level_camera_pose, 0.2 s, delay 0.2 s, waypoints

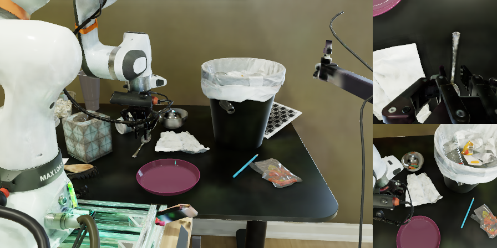R -153 502 1062, 0 100 2, -98 -1 21, 28. Camera 562, 0 40 92, 100 0 0
R462626516500600502402499521028

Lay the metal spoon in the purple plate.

R461626520500600500403500523028
